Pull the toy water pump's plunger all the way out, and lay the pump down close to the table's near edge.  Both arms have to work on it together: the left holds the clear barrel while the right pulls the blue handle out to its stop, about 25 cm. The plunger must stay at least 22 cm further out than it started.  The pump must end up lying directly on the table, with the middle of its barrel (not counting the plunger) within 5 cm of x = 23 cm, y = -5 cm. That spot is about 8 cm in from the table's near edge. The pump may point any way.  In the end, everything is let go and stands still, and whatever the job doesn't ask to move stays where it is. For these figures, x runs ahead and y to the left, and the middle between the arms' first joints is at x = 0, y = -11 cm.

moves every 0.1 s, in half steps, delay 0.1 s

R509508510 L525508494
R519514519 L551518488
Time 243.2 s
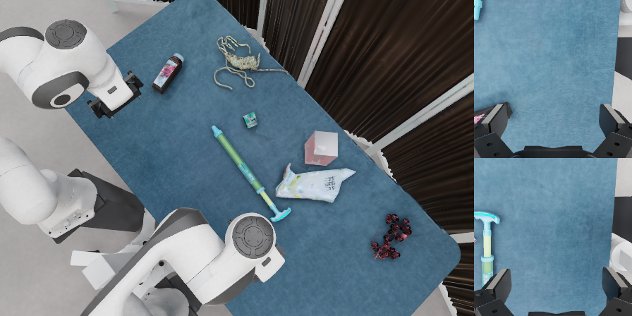C575 R504719248495600497425495434085e419630173 L424714342500600501423500436085e335631264

R529524527500502500495 L577528480500502500495
R535530533500504500495 L594536473497502501495
R538534538 L603540472
R529528531 L583534480
R529528531 L582534482497500501500
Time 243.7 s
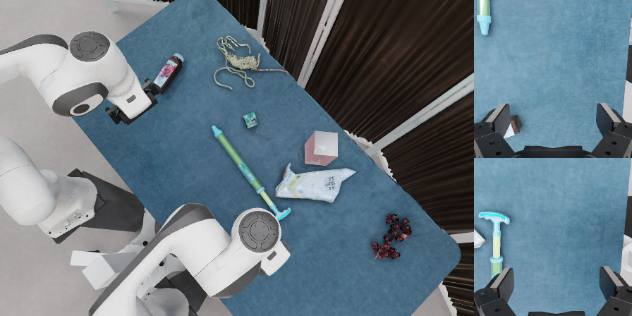C575 R509723252497600499425497434080e423628176 L436718338500600502422501437080e341628269

R531530534497506501500 L584534483
R534532537498506499500 L594536478498500499500
R527528533497506501500 L579530481
R529530533497506501493 L581534479496500501495
R533532534499506502493 L586538479496500501495
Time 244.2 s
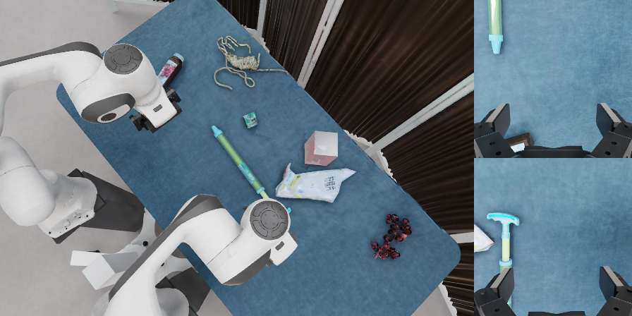C575 R514727257497600499424497435079e430625183 L449724335500600502421501438079e351624276

R536536538500506500495 L594542478
R528532531 L579536479
R527536533 L582540477496500501500
R529538533497506501500 L584542478
R534540537498506499500 L593546477498502499500
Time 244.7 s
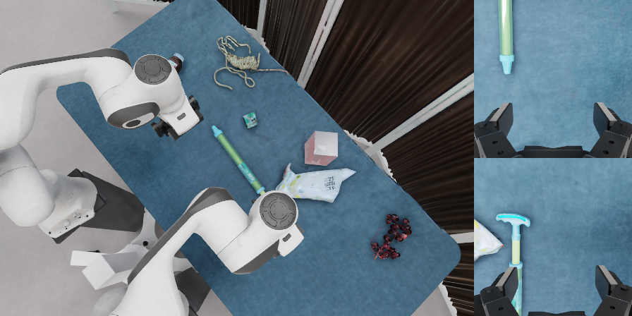C575 R519733262498600499423497436073e438623189 L464730332500600501421501439074e363623283

R528534531 L576538482
R529538531499506502493 L578542482499502502494
R531542532499506502493 L580546483499500502494
R534548535500506500495 L589552482
R528542531 L575544486
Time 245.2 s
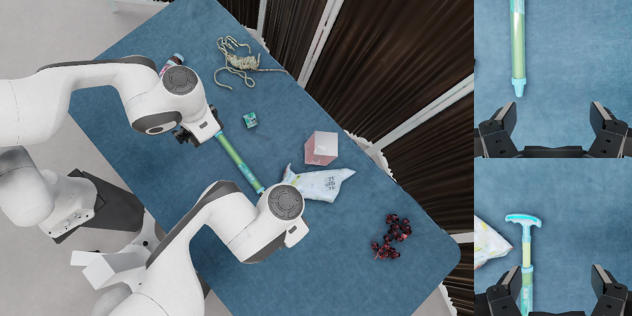C575 R524738267498600500422498438066e445623196 L477737328500600500420500440068e374624290

R527546533 L575550486501502503500
R529550533498506499500 L579554487
R530554536498506499500 L586560485
R526548530498506499500 L571552484
R527556526498506499491 L568560486500502500495
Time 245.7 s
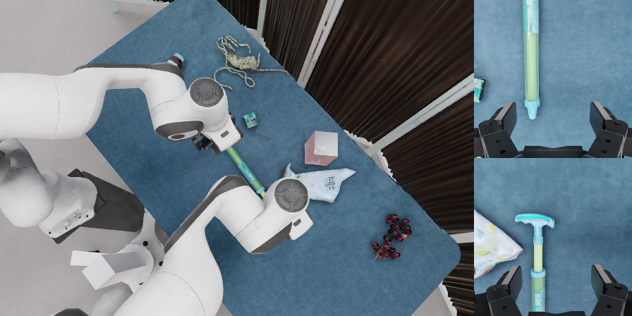C575 R528745271499600500421499439066e452623202 L488744325500600500419500441068e385627296

R525560526498506499491 L566564487500502500495
R526562524498506499494 L563566488
R524560523 L559562489
R519546517 L545546492
R514542513 L535542495
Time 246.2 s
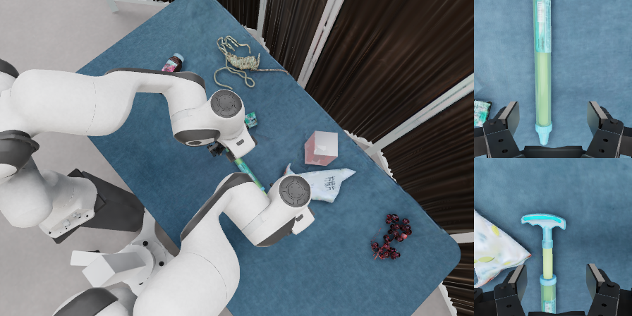C575 R532754274499600500419499441056e459625208 L497754322500600500418499443063e396632302

R511538510 L528538499
R509536510499504497500 L522536499
R508534507 L519534500
R506532506 L517530500
R506530506 L517528500503500499500
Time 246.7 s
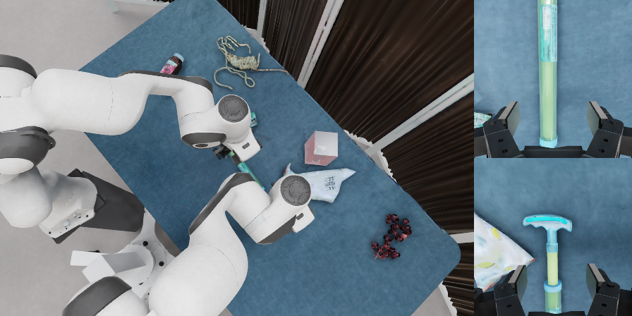C575 R533759276499600500419499442056e464627212 L500760322499600499418499443063e401635304

R506530506 L515528501
R504530506 L515528501
R504526506 L512524502
R504520506 L512518502
R504514506 L509514503
